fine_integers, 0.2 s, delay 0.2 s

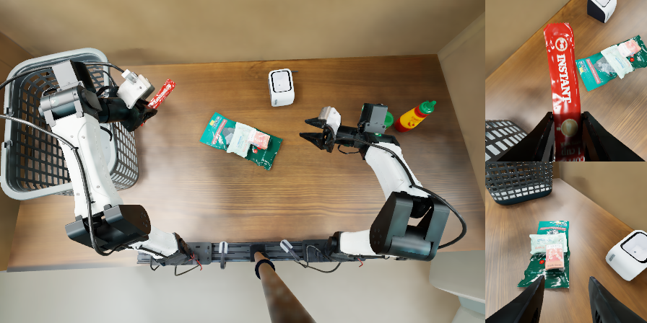R 370 -164 178, 40 84 -38, 91 -42 3, 47. L 396 297 287, 48 -43 -77, -73 -68 -8, 25. Camera 43 34 905, 29 1 -96, -2 -100 -2
37041,-16442,17806,-18532,-12139,-12661,4700,39576,29692,28659,25293,-11502,9617,2504

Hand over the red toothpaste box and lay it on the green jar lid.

37167,-12503,19930,-17318,-13552,-11946,4596,38613,24567,28956,24050,-13935,9893,2382
